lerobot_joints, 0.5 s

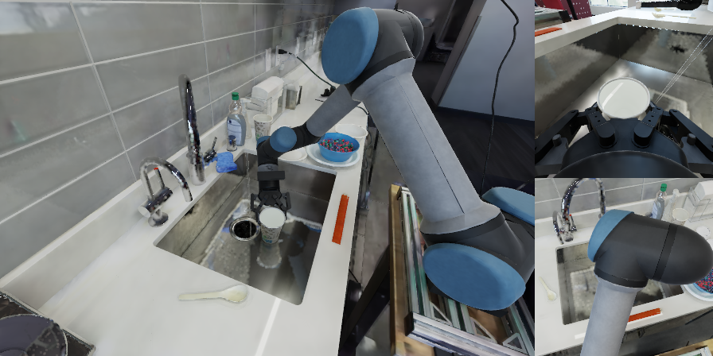R joints -212 -39 93 -95 -69 -162, 503 -51 92, -40 68 -61, 87 50 0, 78. Camera 317 475 698, 30 -74 -60, -91 -40 4
{"j1.pos": -212.2, "j2.pos": -39.3, "j3.pos": 93.2, "j4.pos": -95.2, "j5.pos": -68.5, "j6.pos": -162.0, "grip.pos": 92}

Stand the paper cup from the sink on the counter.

{"j1.pos": -212.0, "j2.pos": -42.7, "j3.pos": 94.1, "j4.pos": -92.7, "j5.pos": -68.4, "j6.pos": -161.9, "grip.pos": 92}
